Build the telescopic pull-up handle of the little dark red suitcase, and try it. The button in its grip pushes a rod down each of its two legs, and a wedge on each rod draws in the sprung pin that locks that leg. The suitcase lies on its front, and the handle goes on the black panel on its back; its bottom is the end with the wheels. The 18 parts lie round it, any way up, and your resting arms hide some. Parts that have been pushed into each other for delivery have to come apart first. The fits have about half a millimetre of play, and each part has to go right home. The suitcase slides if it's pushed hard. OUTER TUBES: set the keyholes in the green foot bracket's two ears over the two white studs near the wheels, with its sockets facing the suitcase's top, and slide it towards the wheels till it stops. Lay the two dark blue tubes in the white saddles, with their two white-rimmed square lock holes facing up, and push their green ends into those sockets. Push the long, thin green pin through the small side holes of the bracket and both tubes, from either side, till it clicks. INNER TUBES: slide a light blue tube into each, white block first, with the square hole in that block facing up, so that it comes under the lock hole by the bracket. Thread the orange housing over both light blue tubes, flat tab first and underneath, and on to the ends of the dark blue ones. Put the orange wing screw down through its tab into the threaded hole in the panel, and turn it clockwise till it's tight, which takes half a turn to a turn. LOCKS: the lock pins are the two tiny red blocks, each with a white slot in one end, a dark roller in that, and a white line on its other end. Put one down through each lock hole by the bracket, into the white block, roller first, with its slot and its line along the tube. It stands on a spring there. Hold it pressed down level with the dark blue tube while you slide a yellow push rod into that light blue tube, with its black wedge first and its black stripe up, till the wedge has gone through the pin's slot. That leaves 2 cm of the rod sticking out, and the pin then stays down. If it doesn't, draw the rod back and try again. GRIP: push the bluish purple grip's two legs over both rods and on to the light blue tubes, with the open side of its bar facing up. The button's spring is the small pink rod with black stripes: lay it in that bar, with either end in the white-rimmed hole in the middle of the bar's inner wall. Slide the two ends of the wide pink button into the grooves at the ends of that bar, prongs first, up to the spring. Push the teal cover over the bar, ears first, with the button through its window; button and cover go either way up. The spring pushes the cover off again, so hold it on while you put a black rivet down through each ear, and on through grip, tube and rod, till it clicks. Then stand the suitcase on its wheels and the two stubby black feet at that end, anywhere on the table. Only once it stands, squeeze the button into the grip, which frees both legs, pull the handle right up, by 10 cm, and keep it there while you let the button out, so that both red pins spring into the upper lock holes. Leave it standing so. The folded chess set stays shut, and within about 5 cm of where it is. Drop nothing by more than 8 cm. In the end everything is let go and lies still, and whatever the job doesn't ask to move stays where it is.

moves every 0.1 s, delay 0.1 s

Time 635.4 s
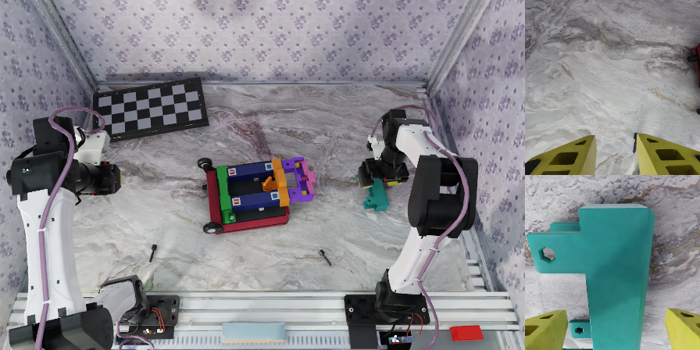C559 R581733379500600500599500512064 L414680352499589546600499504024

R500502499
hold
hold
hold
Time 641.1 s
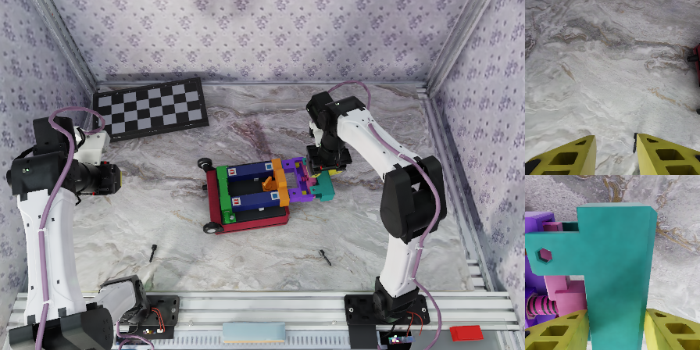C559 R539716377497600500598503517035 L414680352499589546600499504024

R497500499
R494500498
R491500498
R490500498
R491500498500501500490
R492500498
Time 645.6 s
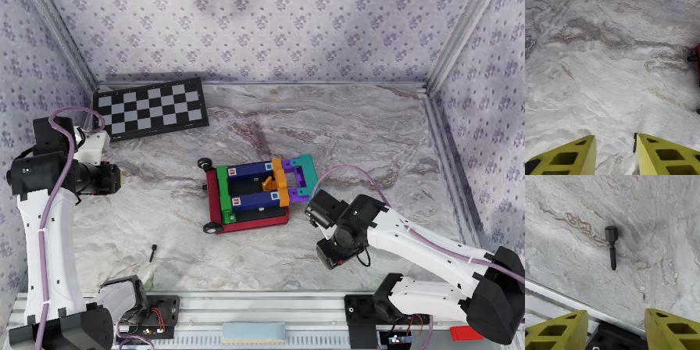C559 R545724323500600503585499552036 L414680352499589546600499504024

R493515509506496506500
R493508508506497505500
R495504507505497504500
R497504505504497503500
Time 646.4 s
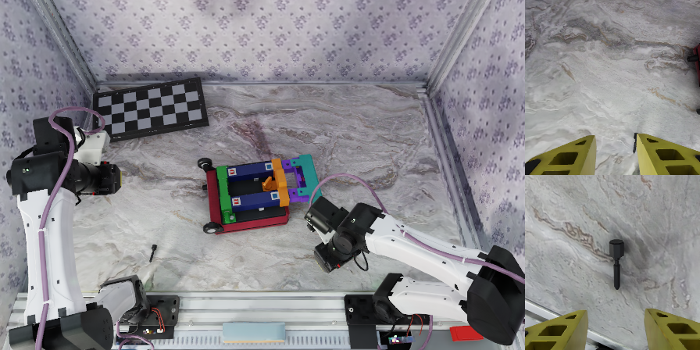C559 R543729324496600506583500555036 L414680352499589546600499504024

R499498503
hold
hold
hold
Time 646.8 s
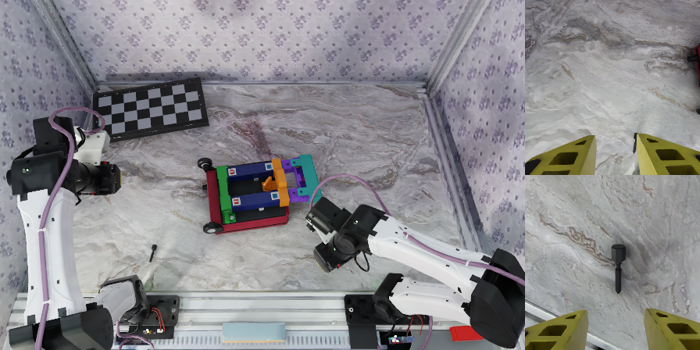C559 R543729324493599508583501556036 L414680352499589546600499504024

hold
R501511501
R501521503
R500525503
R498523505
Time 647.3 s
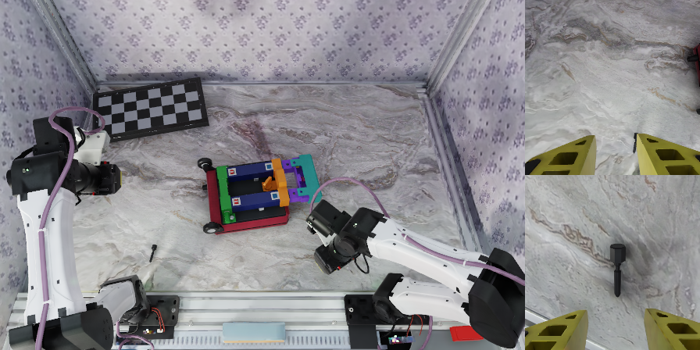C559 R543732324494600508583501556036 L414680352499589546600499504024

R496520507
R496518507
R497512505
R497507505
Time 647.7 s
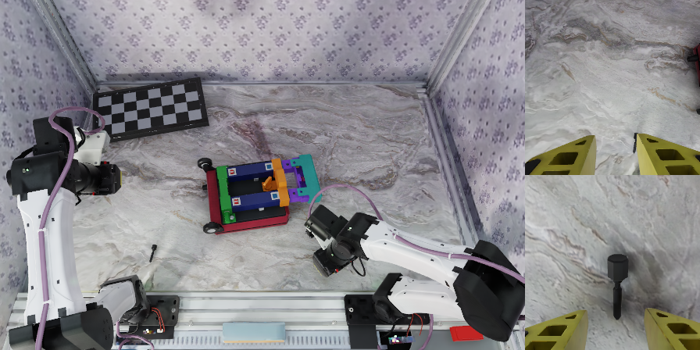C559 R543739324494600508583501556036 L414680352499589546600499504024

R498503504
R500503502
R501503501
R502503501
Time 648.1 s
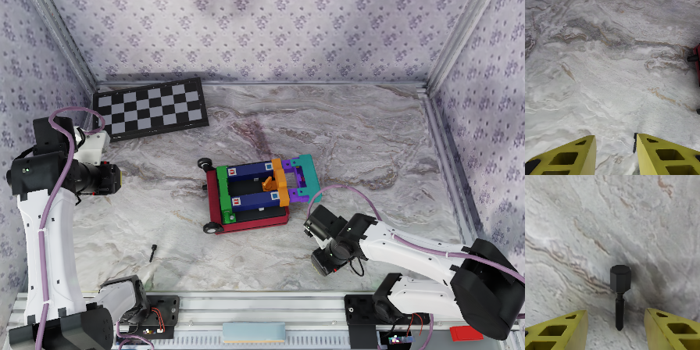C559 R542739325492599509583501556036 L414680352499589546600499504024

R502502500
hold
hold
hold
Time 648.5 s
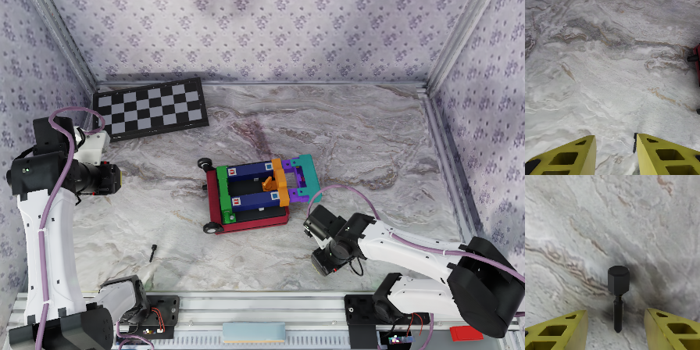C559 R542740325493599509583501556036 L414680352499589546600499504024

R500500500499500499464
R500500500499500499464
R500500500500500500487
hold
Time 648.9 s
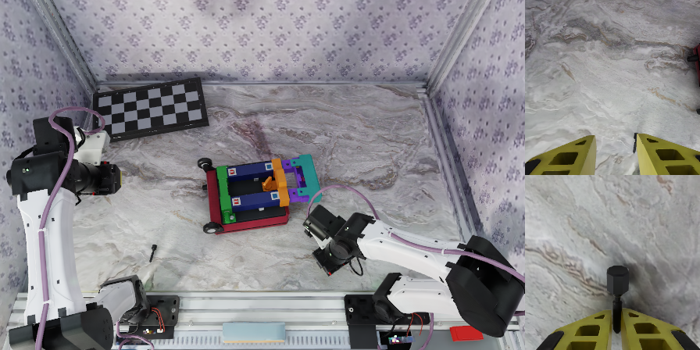C559 R543740325494599508583500556005 L414680352499589546600499504024

hold
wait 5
R499485502 L510498515504508499512
R498470503501499501496 L519497530507515497512
R491456513504495507496 L535494551511525495506
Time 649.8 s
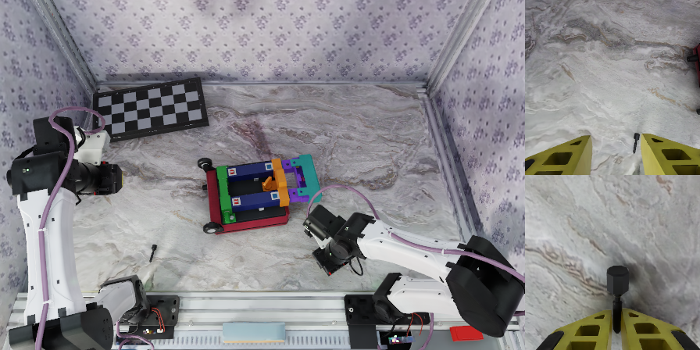C559 R542739325494600508583500556005 L414680352500588547600499502032

R486448520507492512496 L548492566515533493500
R480447529510487516496 L561486572520539491500
R473447532512482519496 L568479572525541490500
R466447537515478522496 L575476566527542489500
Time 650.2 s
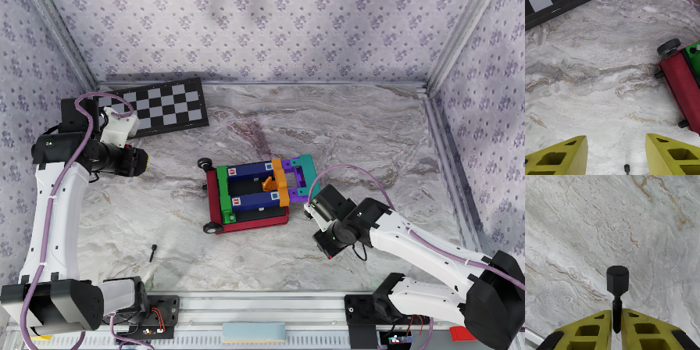C559 R538723336482597519579503561005 L430682371524583550594493467035

R461444540518476523496 L580475561528543488500
R456441546522475525496 L585475553529544487500
R452439550525475525496 L589475546530545486500
R451442554527475524496 L586476535529543486500
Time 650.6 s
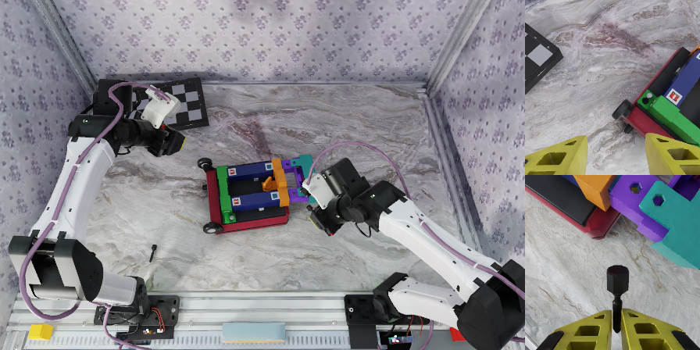C559 R532711347463589527568506573005 L451681385549571550576493435035

R450443556529475523496 L583476526528541486500
R449443560532476523496 L570478518525534487500
R448442563535477522496 L560480513522528488500
R447446566538478521496 L546485511517519491500
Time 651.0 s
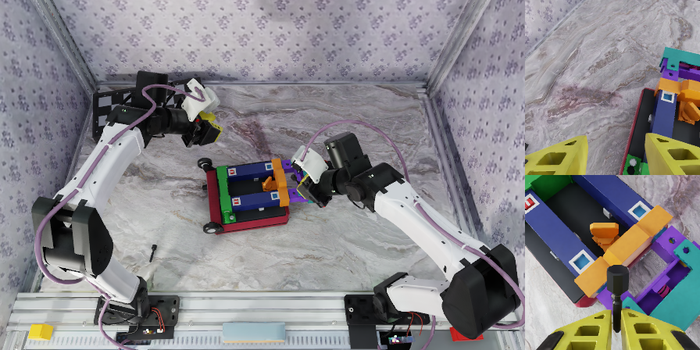C559 R521701363444575536553499585005 L474681393573556539547500412035

R448448568539479520496 L536489512513512493500
R450454568539481518496 L524489510510508495500
R452457568539482516496 L515489509507505496500
R457461560537484514496 L509488507506504496500
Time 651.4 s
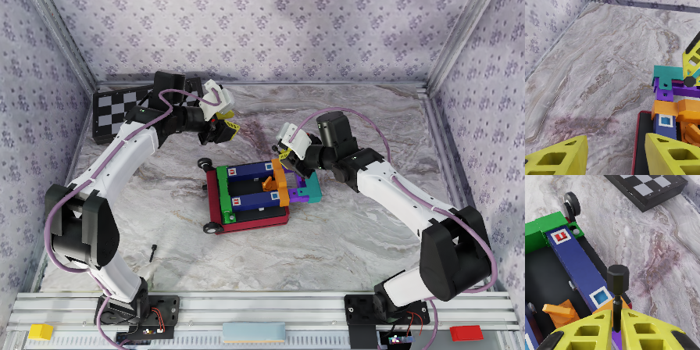C559 R509697383430557544541482589005 L483681395579550536538506408035

R461465552533486513496 L508489505505504496500
R468467538528489511496 L507491504504504497500
R472469528523490510496 L507492503503504497500
R479469516518492508496 L506493503503503497500
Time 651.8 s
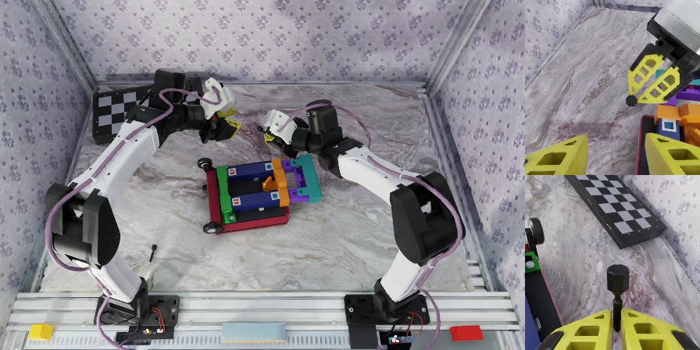C559 R500697399423541549535463586005 L484679396580548536537508407035

R483471509514493507496 L504496501502502498500
R487473504511494507496 L503498500
R488476503509494506496
R488478502508494506496
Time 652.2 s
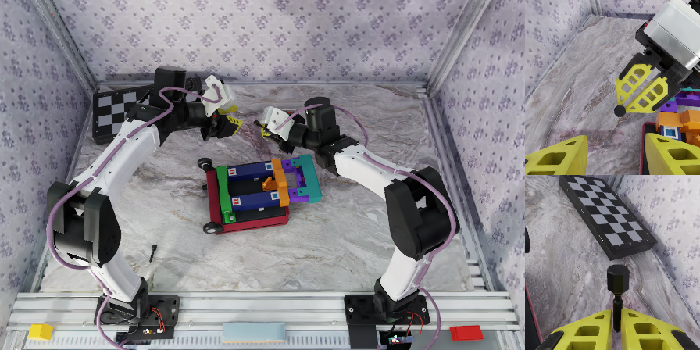C559 R499695401422537550534459585005 L485678396582546536535509407035

R488480502507494505496
R490482502506496505496
R494488501504497503496
R497495500502499502496
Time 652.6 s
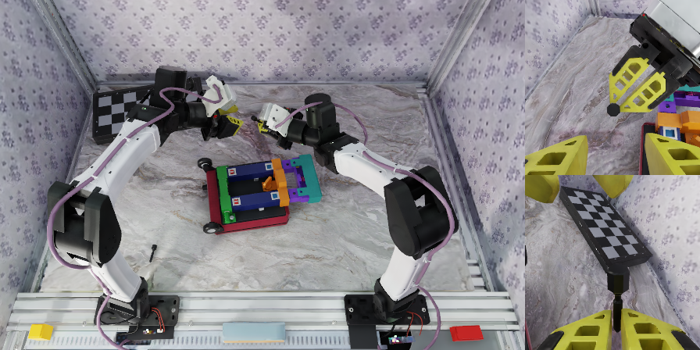C559 R497690402419532549533456583005 L485678396582546535535509407035

hold
hold
R500502500
R501503500
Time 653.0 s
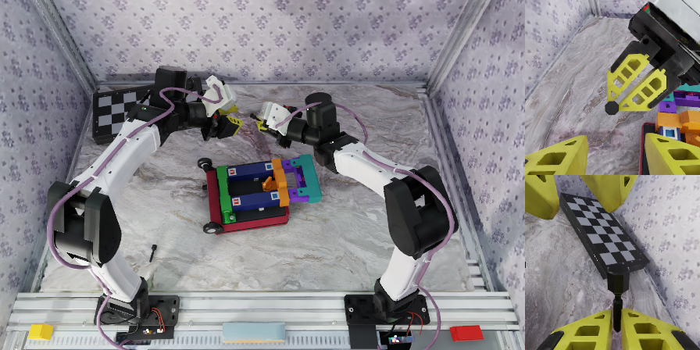C559 R496689402418529548533454583005 L485678396582546535535509407035

R500503499
R501502499
R501502500
R501502500
R500502499
R501502499
R501502499 L507504505
R501502500 L516508509500500501500
R501502500 L519510511
R501502500 L517510511
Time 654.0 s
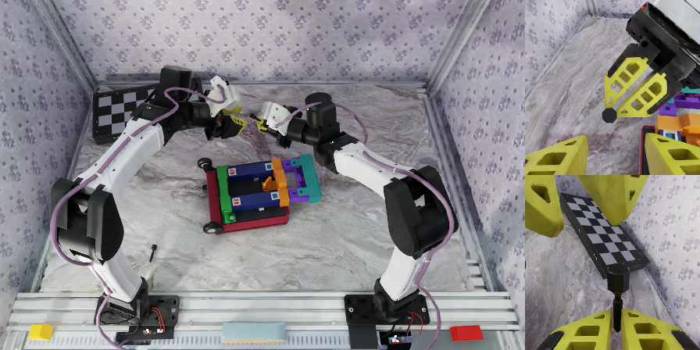C559 R496689402418529548533455583005 L490680397582547533532509406035

R500502500 L512507511501497501500
R501502500 L511504512502497500500
R500502499 L507501510502497500500
R500502500 L503499508501497500500
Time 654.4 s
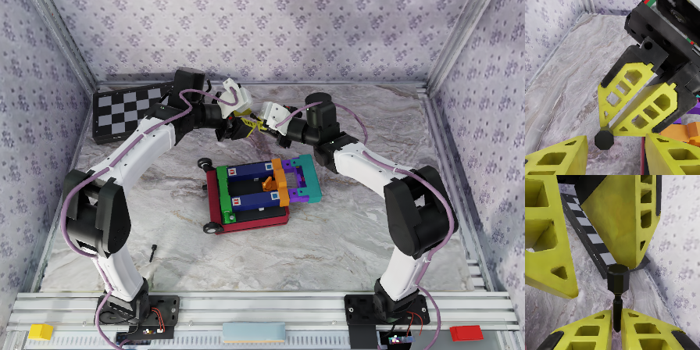C559 R496689402418529548533455583005 L494683398582547533532509406035

R501502500 L499498507501497500500
R500502499 L498497506501497499500
R500502499 L498499505
R500502499 L498500504
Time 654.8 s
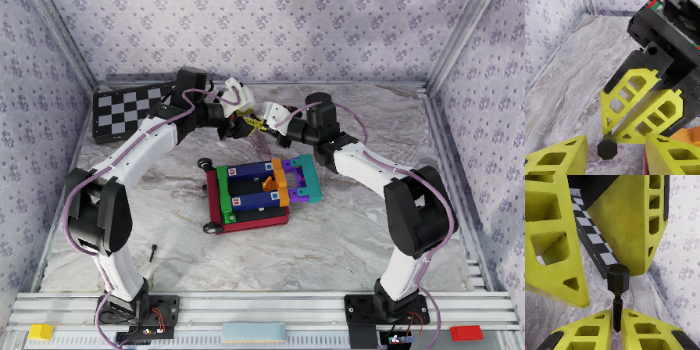C559 R496689402418529548533455583005 L494683399582547534533510406035

R500502499 L498501503
R500502499 L498501502
R500502499 L499502501
L499502500
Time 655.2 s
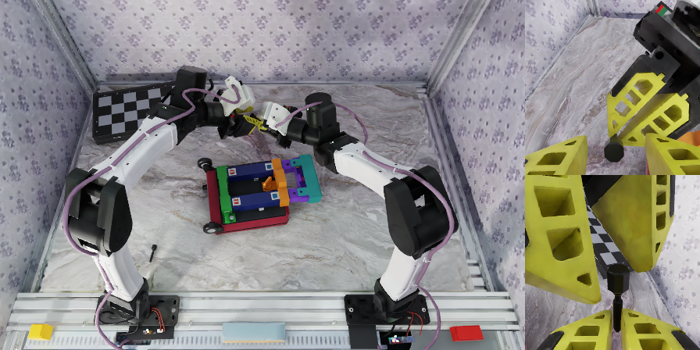C559 R496689402418529549533455583005 L494682400581546535534511407035

L499503500
L499503499
L500503499
L500503499
L500503499
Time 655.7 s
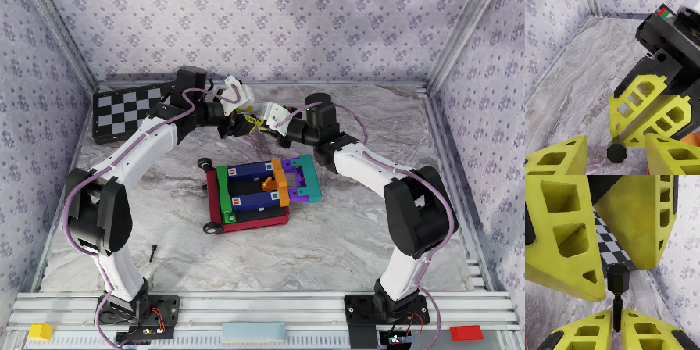C559 R496689402418530548533455583005 L494682400581546536535511407035

L500503499
L500503499
L499503499
L500502499
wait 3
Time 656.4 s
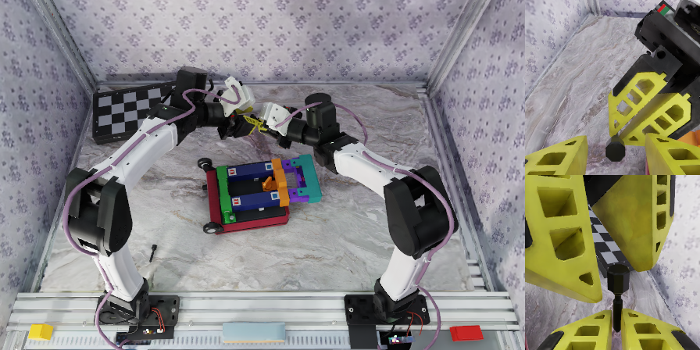C559 R496689402418530548533455583005 L494683400581546535535510407035

L500500500500500500465
L500500500500500500465
L500500500500500500486
L500500499500500500490
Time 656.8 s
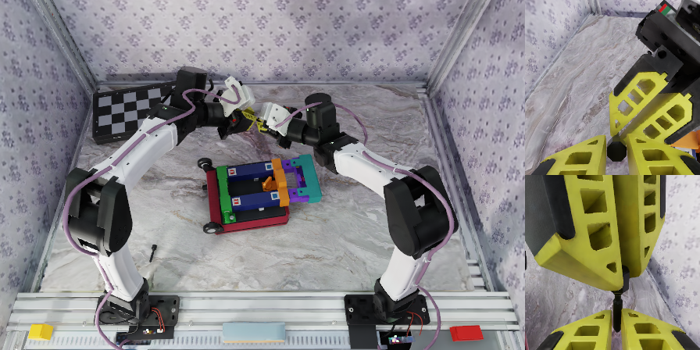C559 R496689402418530548533455583005 L494683400581546536535510407011

L500500499500500500490
L500500500500500500490
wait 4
R500499500500500500521
R500499500500500500522
R500499500500500500516
hold
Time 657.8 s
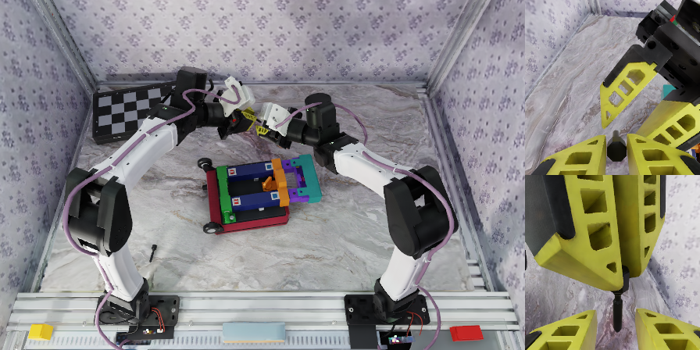C559 R496690402418530548533455583025 L494683400581546536535510407011

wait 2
R513495494
R525491487
R531488484
R530478483503499501500
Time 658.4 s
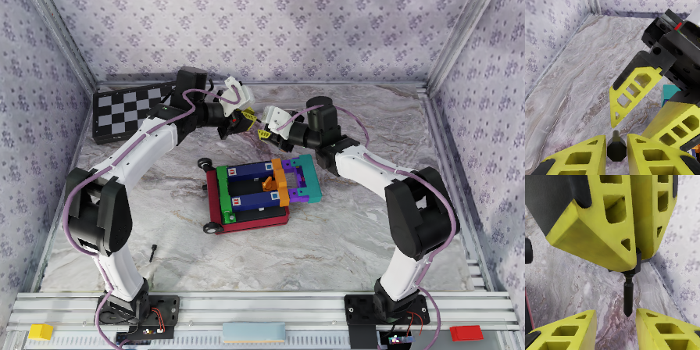C559 R499692400419533548533458584025 L494683400581546536535510407011

R518475488505498502500
R508482490504496501500
R503490492503496501500
R503492494502497500500
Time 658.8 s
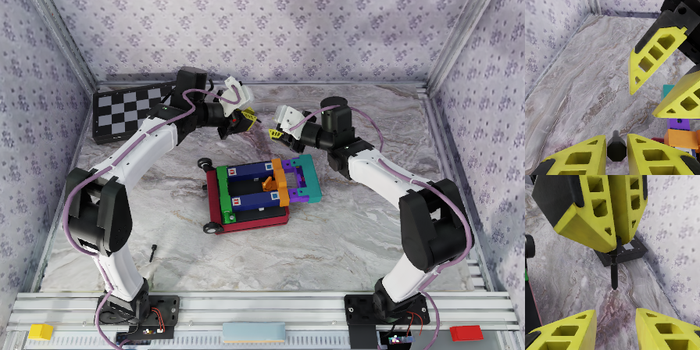C559 R505688398419532550534457584025 L494683400581546536535510407011

R503491495503497501500
R503490495503497501500
R503490496503498501500
R502491497503498501500
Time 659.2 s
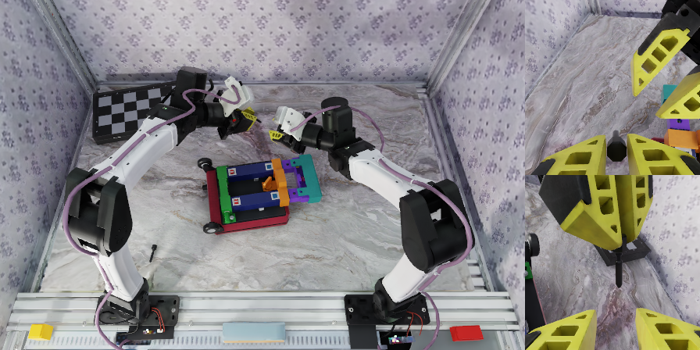C559 R505688397418531549533457584025 L494683400581546536535510407011

R501495498
hold
hold
hold
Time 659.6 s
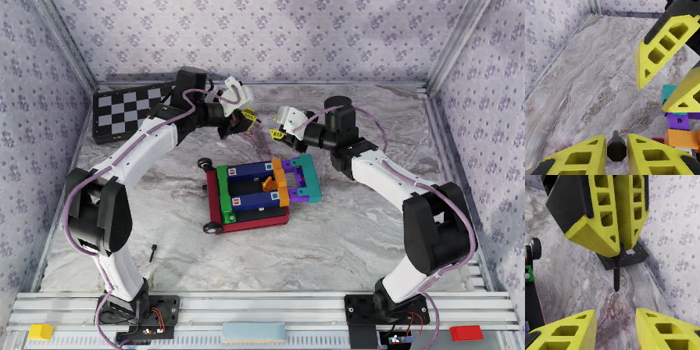C559 R505686396417530548532455584025 L494683400581546536535510407011

hold
hold
R508499501493505501520 L500500499
R517498502485508503520
R527499502475514506511
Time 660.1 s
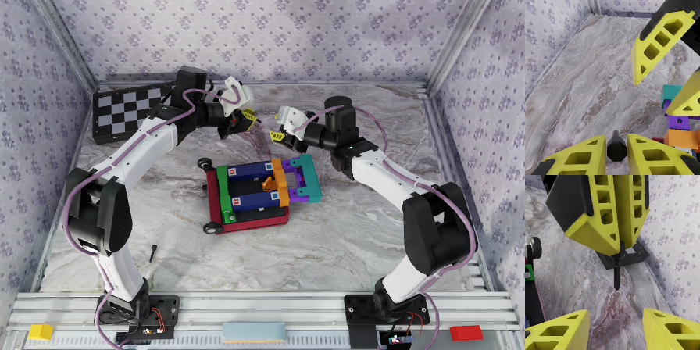C559 R506687396418531548533457584039 L494683400581546536535510407011

R532500502467518508500
R531500501463521509500
R530501501461523510500
R530503500461524510500
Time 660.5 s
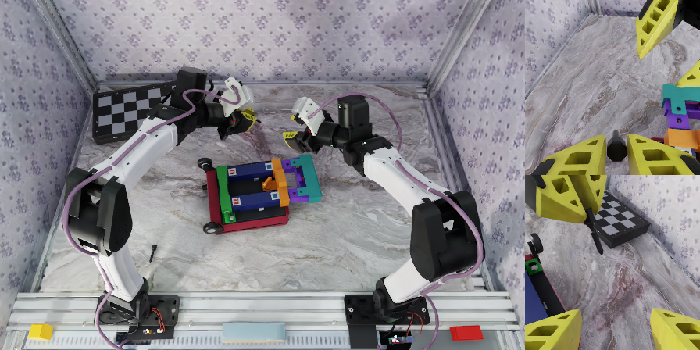C559 R517688396424542550550488586045 L494683400581547535535510407011

R532505499460526510500
R532508498460527509500
R531508496461528509500 L501498500
R530509494461528508500 L501498500
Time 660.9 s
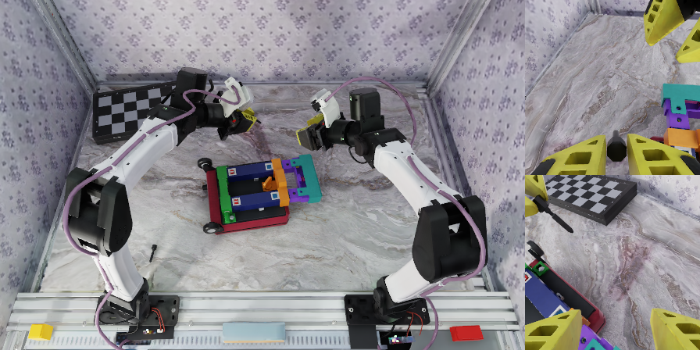C559 R527690396432554549568523569045 L494683400581547535535510407011

R529511493461529508500 L501498500
R528512493462529508500 L500498500
R527516492462530508500 L501498500
R525520491461530507500 L501498500
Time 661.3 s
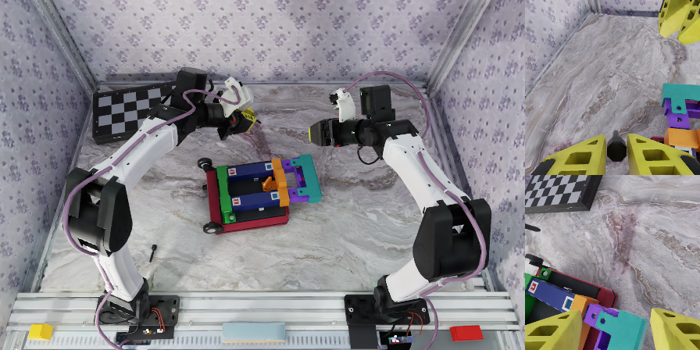C559 R534692394438563546578546542045 L494683400581547536535510407011

R524523490460531506500 L500498500
R521526490459531506500 L514505498493497505490
R521530488458531506500 L527511495486494509490
R519532487458531505500 L543520486478489517490
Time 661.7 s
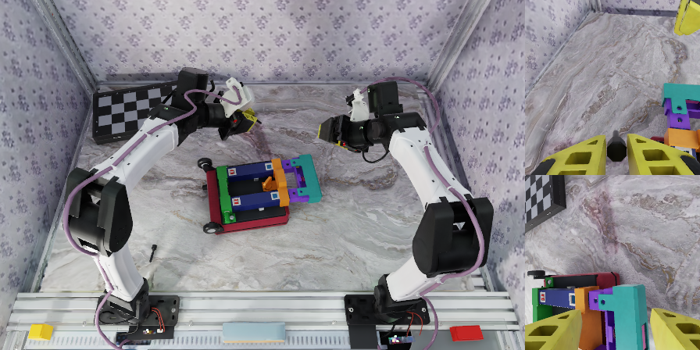C559 R541696391445574538579561497045 L497683400579550536536509407011

R517531485459531505500 L548533478471484524490
R514530484459532504500 L537541471471480529490
R512529483459532504500 L522545467473478531490
R510529483459532503500 L503542471479479529490
